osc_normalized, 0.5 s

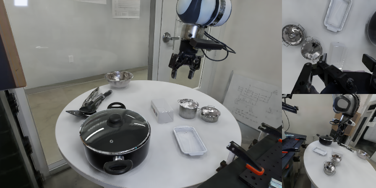R 518 -4 232, -3 16 -99, 17 97 15, 81. Camera 33 541 504, 74 -51 -44, -56 -83 2

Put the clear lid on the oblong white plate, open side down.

[0.340, 0.023, -0.276, 0.122, -0.088, -0.153, -1.00]
